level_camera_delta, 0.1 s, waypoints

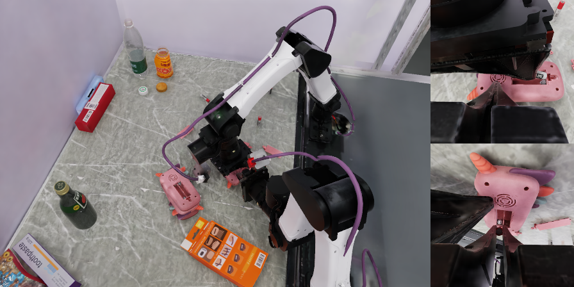R 93 803 513, 22 98 1, -54 11 83, 9. L 75 811 478, -50 21 84, 86 -1 51, 0. Camera 850, 1 81 59, 100 -1 0

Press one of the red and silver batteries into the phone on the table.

R504509500500500500491 L501506498497501499500
